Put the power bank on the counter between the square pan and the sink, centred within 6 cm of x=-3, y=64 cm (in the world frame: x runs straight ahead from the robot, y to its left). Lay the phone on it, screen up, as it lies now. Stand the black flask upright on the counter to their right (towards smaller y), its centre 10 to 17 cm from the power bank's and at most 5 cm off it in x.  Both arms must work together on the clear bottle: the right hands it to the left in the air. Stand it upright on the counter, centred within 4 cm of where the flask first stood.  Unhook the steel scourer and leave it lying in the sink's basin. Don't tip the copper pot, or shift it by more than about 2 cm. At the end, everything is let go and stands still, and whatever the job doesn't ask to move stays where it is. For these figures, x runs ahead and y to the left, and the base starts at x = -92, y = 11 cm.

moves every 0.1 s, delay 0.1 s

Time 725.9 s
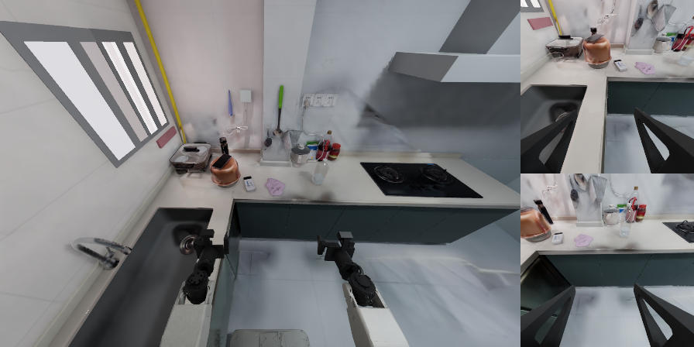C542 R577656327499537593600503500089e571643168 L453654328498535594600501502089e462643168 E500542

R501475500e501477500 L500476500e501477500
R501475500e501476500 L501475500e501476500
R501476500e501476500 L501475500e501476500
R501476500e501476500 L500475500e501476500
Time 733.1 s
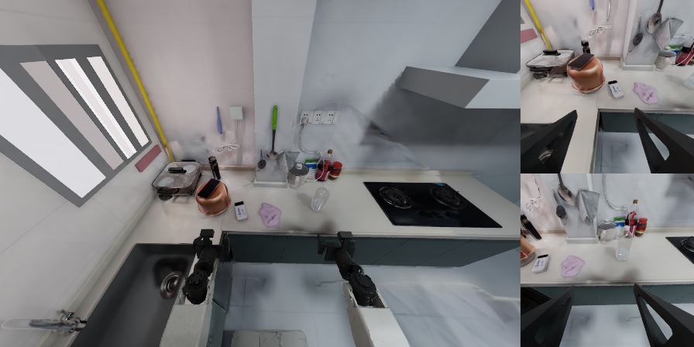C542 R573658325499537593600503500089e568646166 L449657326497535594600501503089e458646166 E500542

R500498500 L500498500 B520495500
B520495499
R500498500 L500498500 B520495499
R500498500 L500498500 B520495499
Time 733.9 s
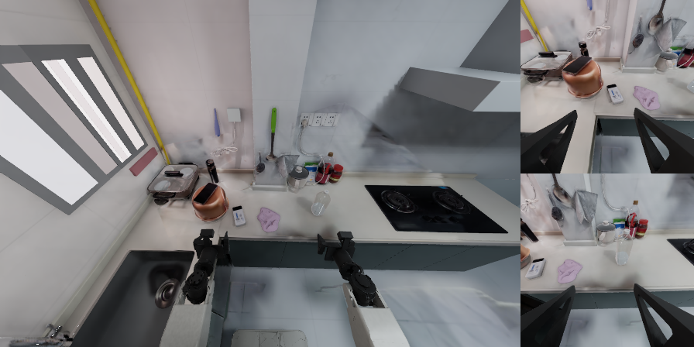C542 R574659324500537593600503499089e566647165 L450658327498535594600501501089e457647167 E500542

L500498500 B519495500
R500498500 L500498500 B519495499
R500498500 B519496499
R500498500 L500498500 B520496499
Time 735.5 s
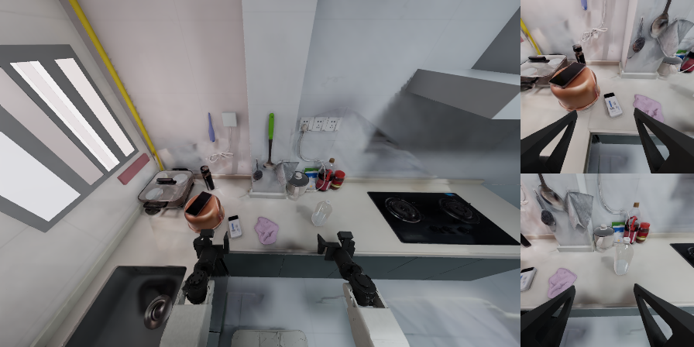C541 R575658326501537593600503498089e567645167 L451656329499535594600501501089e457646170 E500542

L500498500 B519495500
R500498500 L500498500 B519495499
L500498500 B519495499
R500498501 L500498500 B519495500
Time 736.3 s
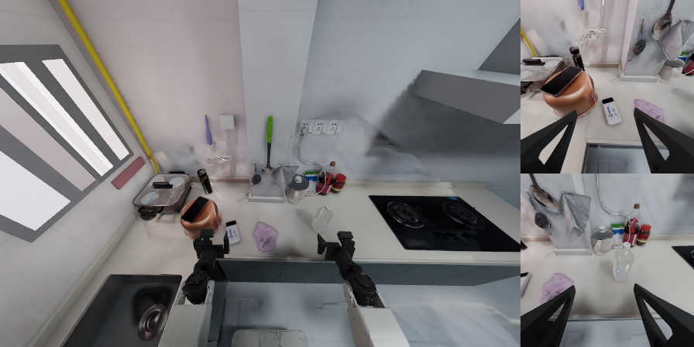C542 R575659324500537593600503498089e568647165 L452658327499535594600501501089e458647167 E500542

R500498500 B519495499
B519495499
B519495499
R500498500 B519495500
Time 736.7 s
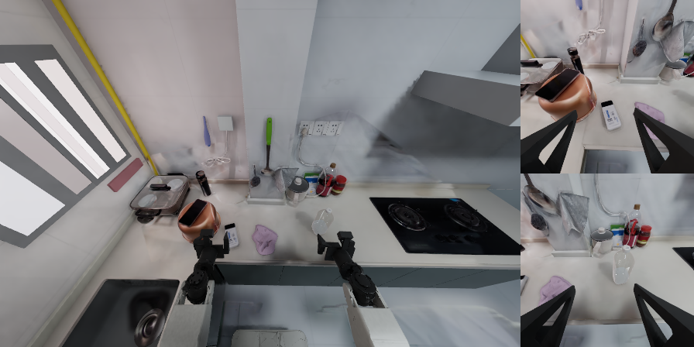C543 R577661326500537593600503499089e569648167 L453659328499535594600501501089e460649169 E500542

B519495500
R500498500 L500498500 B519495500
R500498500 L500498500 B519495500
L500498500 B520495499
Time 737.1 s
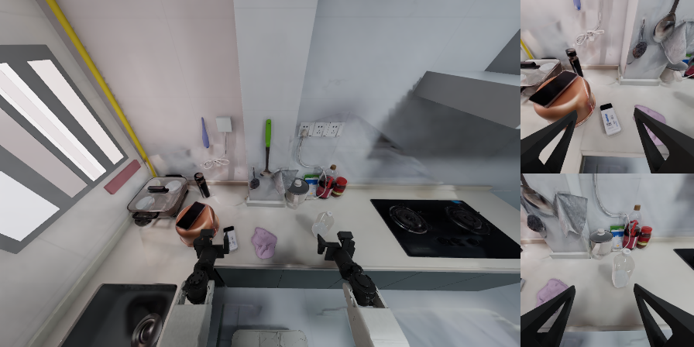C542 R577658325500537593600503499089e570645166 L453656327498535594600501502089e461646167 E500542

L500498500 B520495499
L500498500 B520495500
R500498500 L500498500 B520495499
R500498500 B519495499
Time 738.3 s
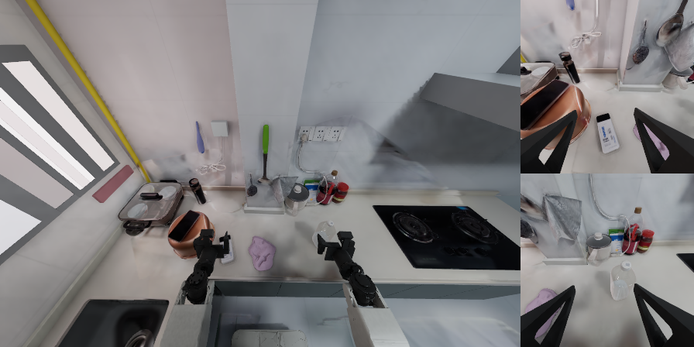C542 R575665326499537593600503500089e569652167 L451663327498535594600501502089e460653168 E500542

R500498500 B519495499
L500498500 B519495500
B519495500
R500498500 L500498500 B519495500
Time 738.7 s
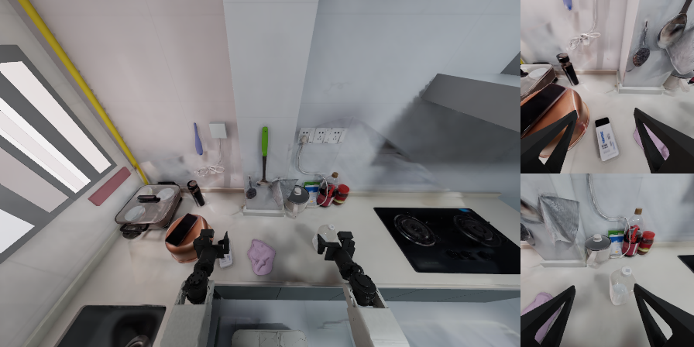C542 R577659327501537593600503498089e568646168 L453657330499535594600501501089e459647170 E500542

R500498500 L500498500 B519495499
L500498500 B519495499
R500498500 B520495499
R500498500 L500498500 B520495500
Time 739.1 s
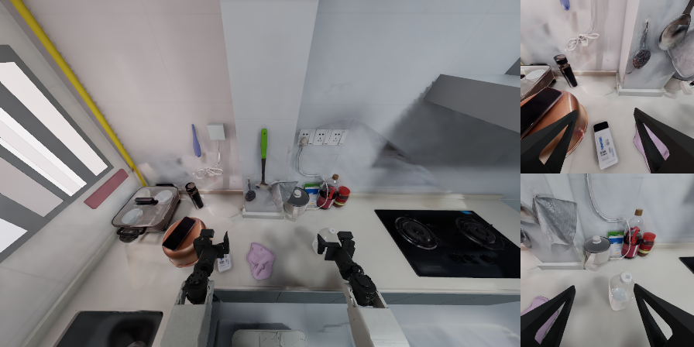C541 R579659330498537593600503501089e575646171 L455657330496535594600501503089e465647171 E500542

R500498500 L500498500 B520495500
R500498500 L500498500 B520495500
R500498500 L500498500 B519495499
R500498500 L500498500 B519495499
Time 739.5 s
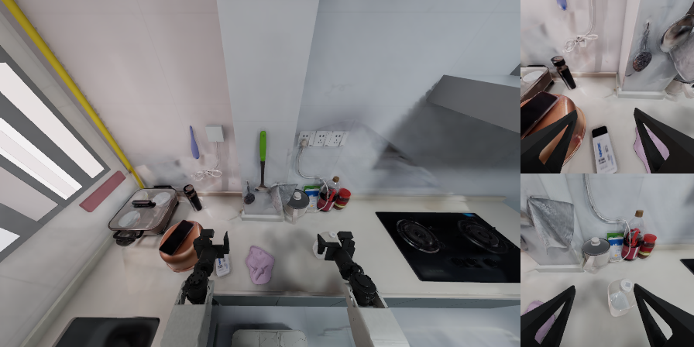C542 R574656328500537593600503499089e567644169 L450655330498535594600501501089e457644171 E500542

R500498500 B519495500
R500498500 B519495500
L500498500 B520495500
R500498500 L500498500 B520495499
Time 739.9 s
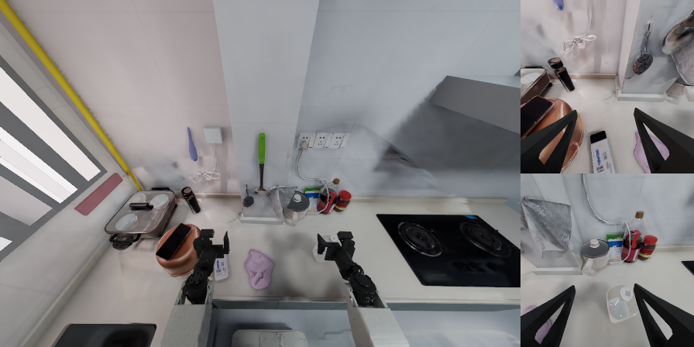C542 R577661326500537593600503498089e569649167 L453659329499535594600501501089e459649170 E500542

R500498500 B520495499
R500498500 L500498500 B520495500
L500498500 B519495500
R500498500 L500498500 B519495499
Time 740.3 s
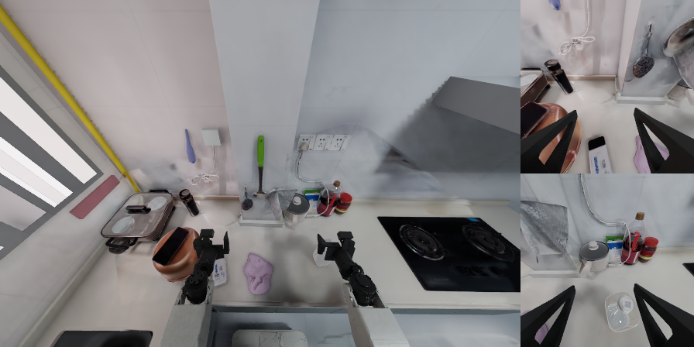C542 R573655326500537593600503499089e565643167 L449654328498535594600501501089e456643169 E500542

L500498500 B519495499
L500498500 B519495500
R500498500 L500498500 B519495500
R500498500 L500498500 B520495500
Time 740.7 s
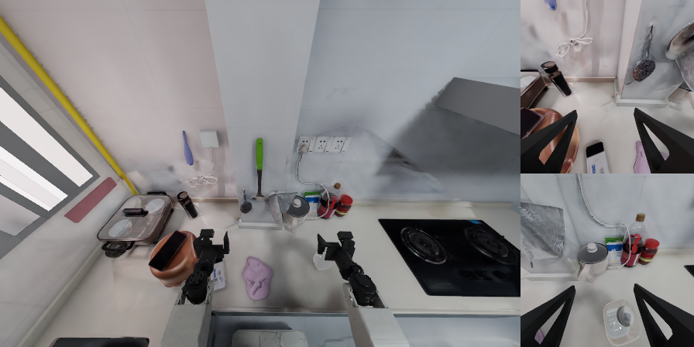C542 R574659324499537593600503500089e568646165 L450657325498535594600501502089e459647166 E500542

L500498500 B515496499
L500498500 B510497499
R500498500 L500498500 B505498500
R500498500 L500498500
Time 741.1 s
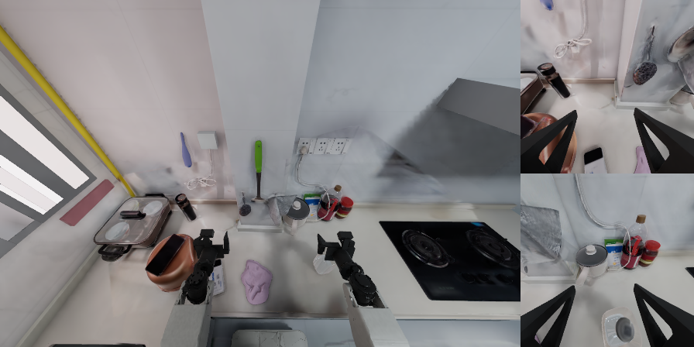C543 R575660322499537593600503499089e569647163 L451658323498535594600501502089e459648164 E500542

L500498500
hold
R500498500 L500498500 E571576
L500498500 E571576
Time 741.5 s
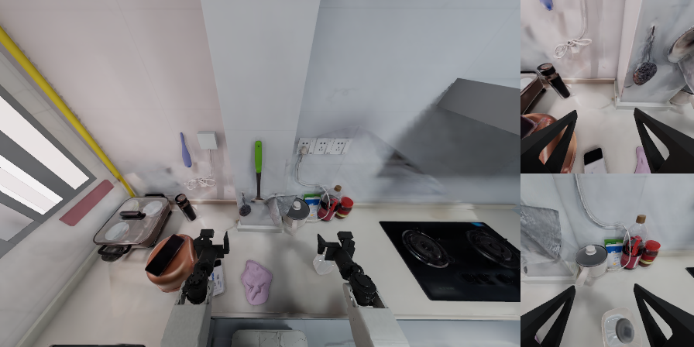C543 R575660322499537593600503499089e569647163 L451658323498535594600501502089e459648164 E504546

R500498500 L500498500 E538535
hold
R500498500 L500498500
R500498500 L508500500502501499500
L516502500504501499500
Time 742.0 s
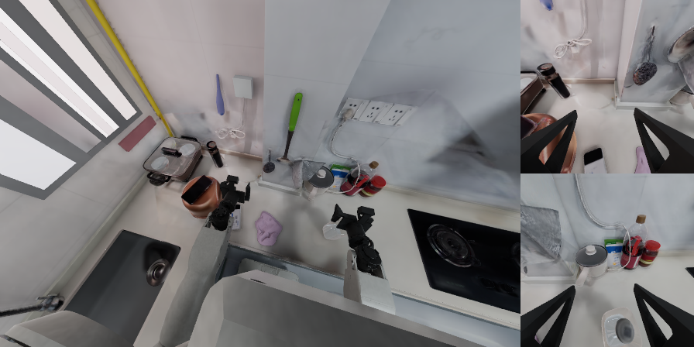C557 R599654307522537590597503475089e554641155 L479651339521534592597501477089e448642182 E514557

R500498500 L531508499508503498500
L541513498510504497500e503499500
L549517500512504496500e504501506
R500498500 L551517505513504496500
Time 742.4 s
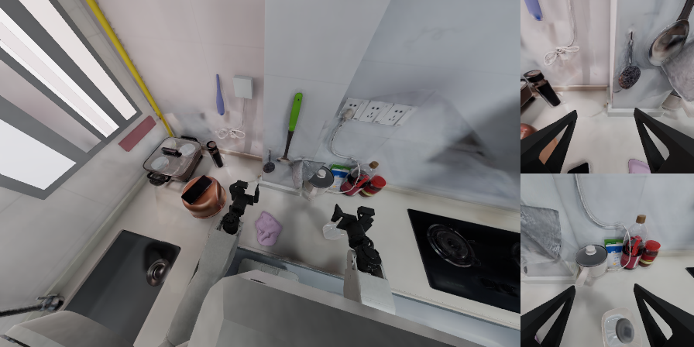C557 R599654307522537590597503475089e554641155 L492655338526522594596500473089e450642183 E514557

L542513518510503497500
L532509528506502498500
L517501529503500499500e505510533
L511496523e498506527
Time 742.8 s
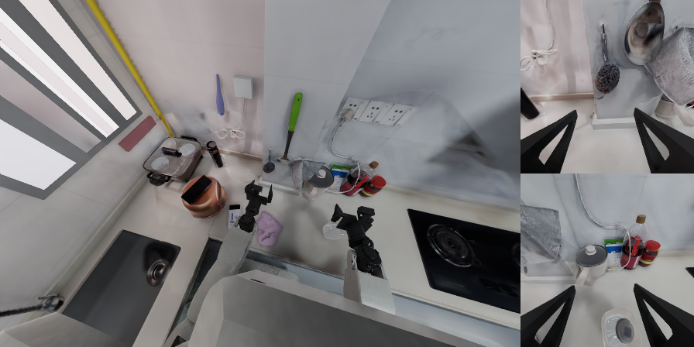C557 R599654307522537590597503475089e554641155 L507662345530510595595500470089e454645190 E514557

L505496511
L499500504
R500498500 L499502500
R500498500
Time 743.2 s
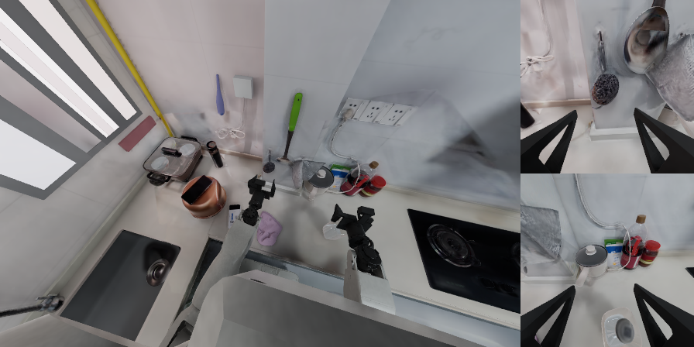C557 R599654307522537590597503475089e554641155 L510659350531508595595501469089e454647196 E514557

hold
hold
R501498500
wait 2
R500498500
R500498500
hold
L500498500
L502497509
L505497518
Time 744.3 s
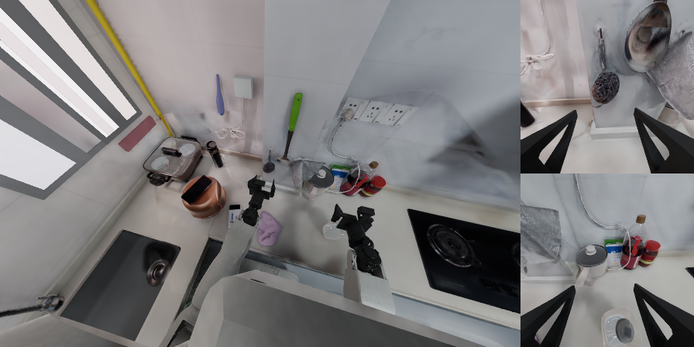C557 R599654307522537590597503475089e554641155 L510661350530509595595501469089e454648198 E514557

R500498500 L508496529
L511491536
R500498500 L510492535e505505536
L511495530e504503533
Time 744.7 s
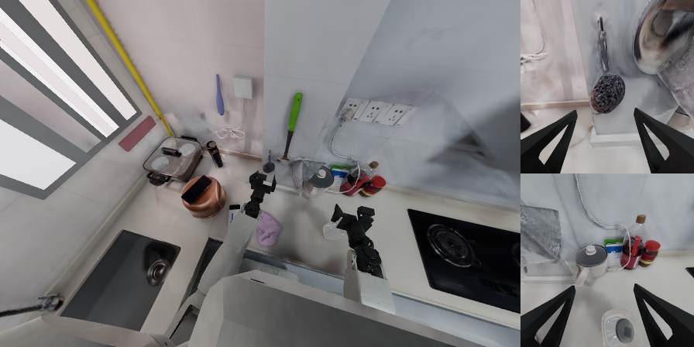C557 R599654307522537590597503475089e554641155 L512661361530509595595501470089e457650207 E514557

R500498501 L509496522
R500498501 L505497517
L503497509501500500460
R500498500 L502498503501500500460
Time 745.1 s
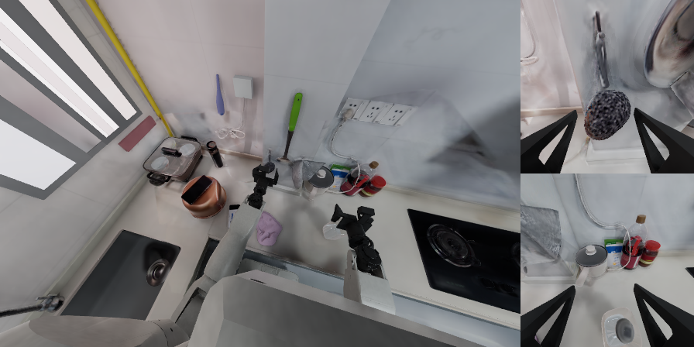C557 R599654307522537590597503475089e554641155 L515661368530509595595501470082e458651215 E514557

L501496500501500500460
L501496500500500500460
L501497500500500499460
L501497500500500499460
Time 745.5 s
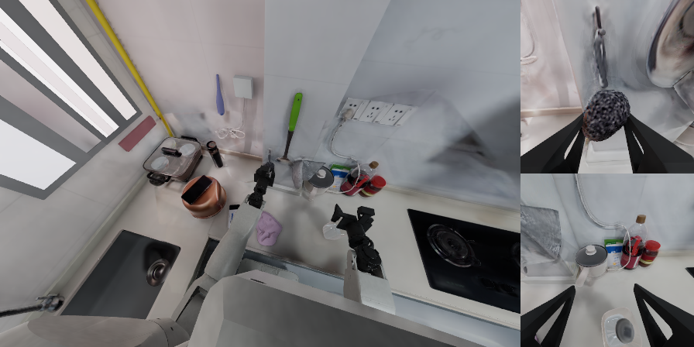C557 R599654307522537590597503475089e554641155 L515661368530509595595501470052e458651215 E514557

L501497500500501500460
R500498500 L500494500
L500492499
R500498500 L499493494
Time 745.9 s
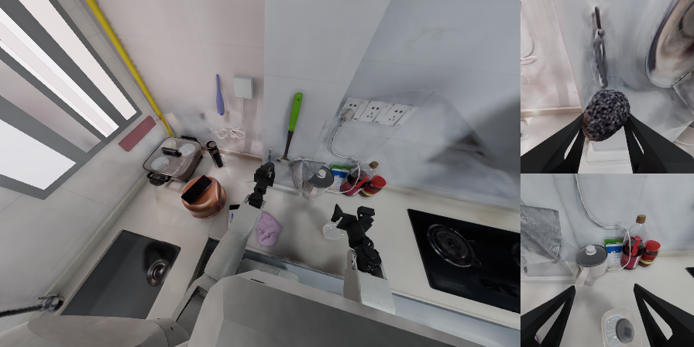C557 R599654307522537590597503475089e554641155 L515661368530509595595501470052e458651215 E514557

R500498500 L497495489
L495499483
R500498500 L494499480e486495484
L491499473e484494477
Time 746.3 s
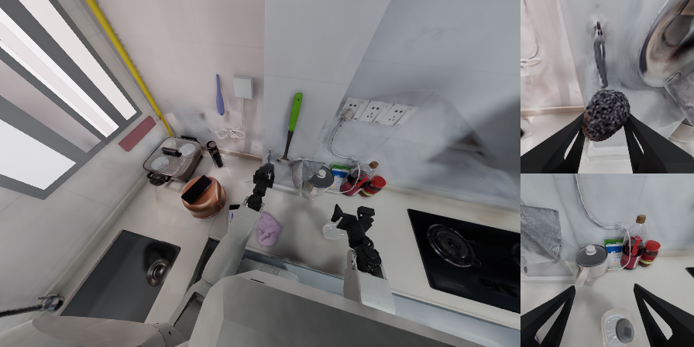C557 R599654307522537590597503475089e554641155 L513659363530509595595501469052e456650209 E514557

L488499467
R500498500 L490500471
L492502478
L496499489
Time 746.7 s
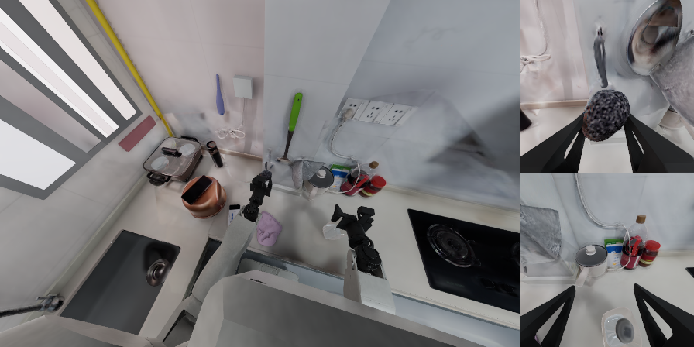C557 R599654307522537590597503475089e554641155 L510661353531510595595500469052e451648201 E514557

R500498500 L499494497
R500498500 L500494501
R500498500 L499495501
R500498500 L500496501
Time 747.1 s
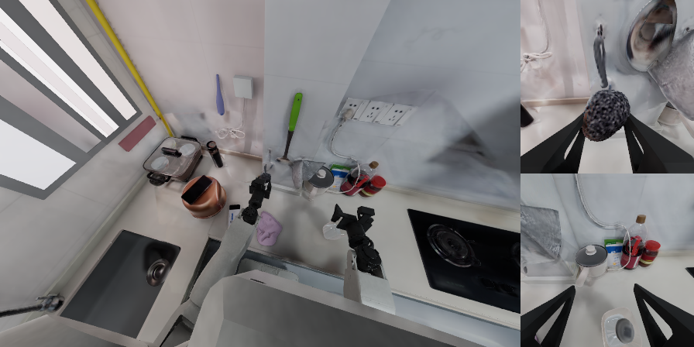C557 R599654307522537590597503475089e554641155 L510661351531510595595500469052e450648199 E514557

L500496501
R500498500 L500497501
L500498500
L500498500
R500498500
hold
hold
R500498500
R500498500
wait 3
L492498495499498500490
R500498500 L485498490498497501490
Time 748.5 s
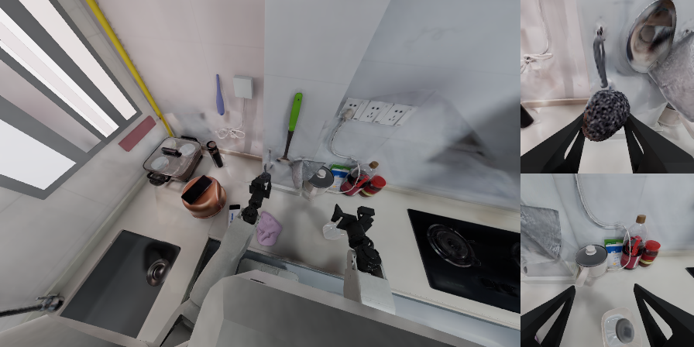C557 R599654307522537590597503475089e554641155 L509660351531509595595500469052e450647198 E514557

R500498500 L471497480495496502490
L461501470492495502490
L448499462491493502490
L444499458490492502490
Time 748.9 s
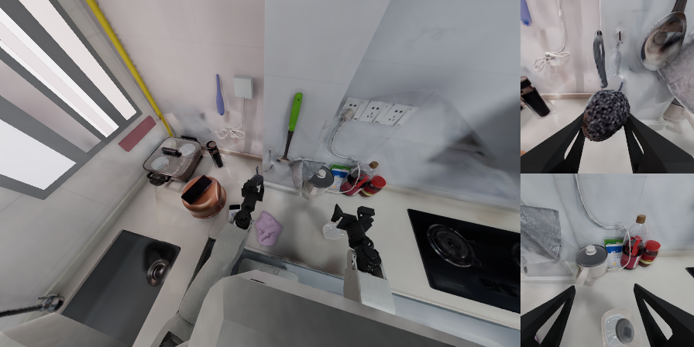C557 R599654307522537590597503475089e554641155 L497658344524515596597501476052e446644190 E514557

L443498456490492502490
L465500470493495502490
L465500470493495502490
R500498500 L457498467491494501490
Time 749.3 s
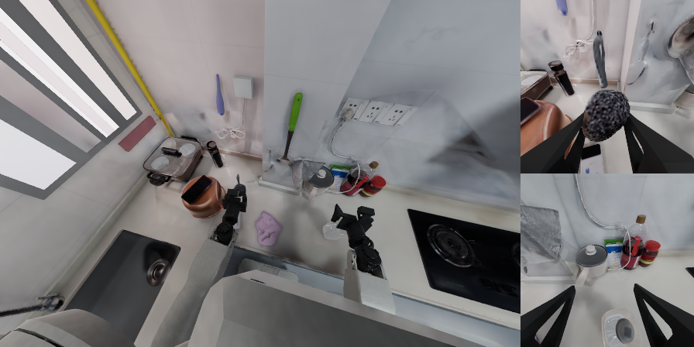C557 R599654307522537590597503475089e554641155 L478658330514527595599501485052e439636173 E514557

L441493460490492501490
R500498500 L440505454488492501490
L444508455489492500490
L445511457489492500490e506467462
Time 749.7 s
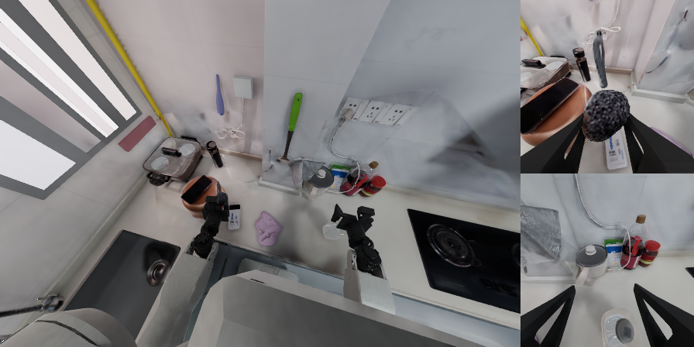C557 R599654307522537590597503475089e554641155 L456657317503538592600501496052e435626160 E514557

R500498500 L444513459489493500490e510470466
R500498500 L443518460490492499490
L444522462490492499490
L445527464490493499490
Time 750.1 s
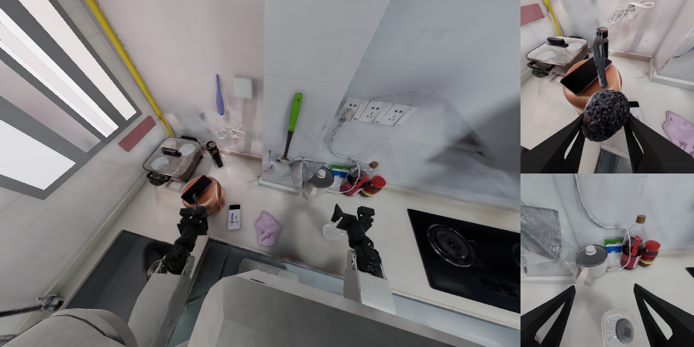C557 R599654307522537590597503475089e554641155 L430663301492551586600501508052e437615148 E514557

L445531466490493499490e511489489
L446535468491494498490e515496494
L448538469491493498490
L449539472492493498490
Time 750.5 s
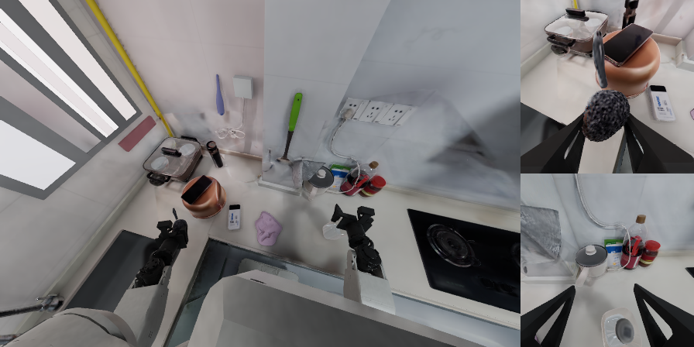C557 R599654307522537590597503475089e554641155 L409675289486560578599502516052e439612145 E514557

R500498500 L449538474492494498490e503506506
R500498500 L446537474492494498490e504511510
L448538475493493498490
L451540474493494497490
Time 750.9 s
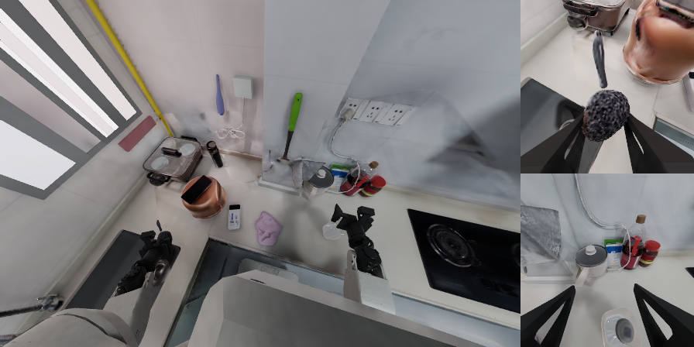C557 R599654307522537590597503475089e554641155 L385691278480569569596502526052e438615148 E514557

R500498500 L450540474492494497490
L447540476492495498490e494517521
L451543479493495498490e497522526
L464554483494495497490
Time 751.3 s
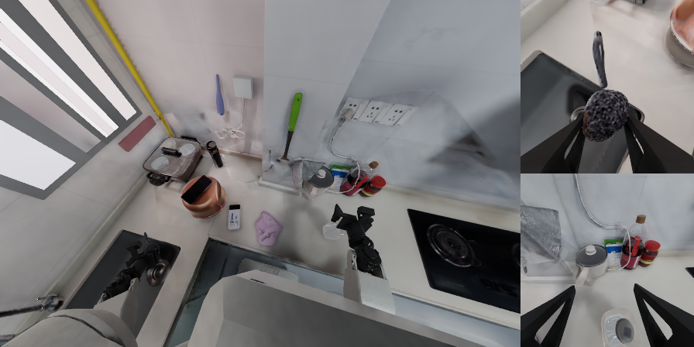C557 R599654307522537590597503475089e554641155 L363707267476577560594503533052e433620154 E514557

L474561484493496495490
L475562486493498496490
L476561491494498498490e488523540
L486564496494499498490e492525545
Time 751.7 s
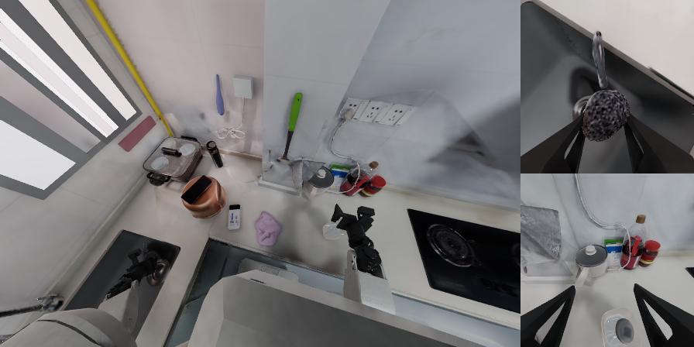C557 R599654307522537590597503475089e554641155 L355730260478583552593501537052e430627164 E514557

R500498500 L496569500495499496490
L501565500495500496490
L495556499495500498490
L493538502
